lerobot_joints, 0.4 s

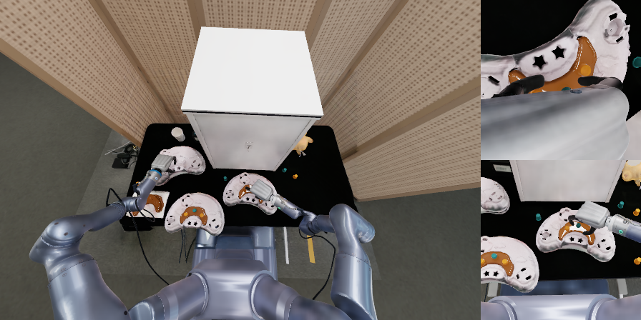R joints 52 -91 -15 -74 -87 66 -11, 350 -108 85, -6 28 -96, 59 78 19, 45, tips 5 97 117, -7 135 140, -14 88 86, -30 82 72, -47 87 67. L joints -44 -76 -2 -69 50 35 11, 496 354 94, -3 -20 -98, 100 6 -4, 34, tips -14 105 116, -4 133 140, 8 84 88, 24 83 75, 41 91 65. Camera 222 -24 901, 37 -1 -93, 0 -100 2
{"right_j1.pos": 51.8, "right_j2.pos": -90.9, "right_j3.pos": -15.4, "right_j4.pos": -74.3, "right_j5.pos": -87.4, "right_j6.pos": 65.9, "right_j7.pos": -11.1, "right_grip.pos": 46, "right_thumb_x.pos": 4.6, "right_thumb_y.pos": 97.1, "right_thumb_z.pos": 116.6, "right_index_x.pos": -6.6, "right_index_y.pos": 134.7, "right_index_z.pos": 140.1, "right_middle_x.pos": -13.7, "right_middle_y.pos": 88.2, "right_middle_z.pos": 85.7, "right_ring_x.pos": -29.5, "right_ring_y.pos": 82.0, "right_ring_z.pos": 72.5, "right_little_x.pos": -47.0, "right_little_y.pos": 87.3, "right_little_z.pos": 66.5, "left_j1.pos": -43.6, "left_j2.pos": -76.3, "left_j3.pos": -2.1, "left_j4.pos": -69.3, "left_j5.pos": 50.0, "left_j6.pos": 35.3, "left_j7.pos": 10.8, "left_grip.pos": 36, "left_thumb_x.pos": -13.6, "left_thumb_y.pos": 104.8, "left_thumb_z.pos": 116.0, "left_index_x.pos": -4.3, "left_index_y.pos": 132.8, "left_index_z.pos": 140.0, "left_middle_x.pos": 8.3, "left_middle_y.pos": 84.1, "left_middle_z.pos": 88.4, "left_ring_x.pos": 23.8, "left_ring_y.pos": 83.5, "left_ring_z.pos": 74.8, "left_little_x.pos": 40.9, "left_little_y.pos": 91.0, "left_little_z.pos": 65.1}

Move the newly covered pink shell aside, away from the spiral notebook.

{"right_j1.pos": 42.4, "right_j2.pos": -94.7, "right_j3.pos": -10.6, "right_j4.pos": -82.5, "right_j5.pos": -77.9, "right_j6.pos": 69.6, "right_j7.pos": -18.5, "right_grip.pos": 53, "right_thumb_x.pos": 4.7, "right_thumb_y.pos": 97.2, "right_thumb_z.pos": 116.5, "right_index_x.pos": -6.6, "right_index_y.pos": 134.6, "right_index_z.pos": 140.1, "right_middle_x.pos": -13.7, "right_middle_y.pos": 88.2, "right_middle_z.pos": 85.7, "right_ring_x.pos": -29.5, "right_ring_y.pos": 82.0, "right_ring_z.pos": 72.5, "right_little_x.pos": -47.0, "right_little_y.pos": 87.3, "right_little_z.pos": 66.6, "left_j1.pos": -43.6, "left_j2.pos": -76.3, "left_j3.pos": -2.1, "left_j4.pos": -69.3, "left_j5.pos": 50.0, "left_j6.pos": 35.3, "left_j7.pos": 10.8, "left_grip.pos": 42, "left_thumb_x.pos": -13.6, "left_thumb_y.pos": 105.1, "left_thumb_z.pos": 115.4, "left_index_x.pos": -4.2, "left_index_y.pos": 132.2, "left_index_z.pos": 139.9, "left_middle_x.pos": 8.3, "left_middle_y.pos": 84.1, "left_middle_z.pos": 88.4, "left_ring_x.pos": 23.8, "left_ring_y.pos": 83.5, "left_ring_z.pos": 74.8, "left_little_x.pos": 40.9, "left_little_y.pos": 91.0, "left_little_z.pos": 65.1}
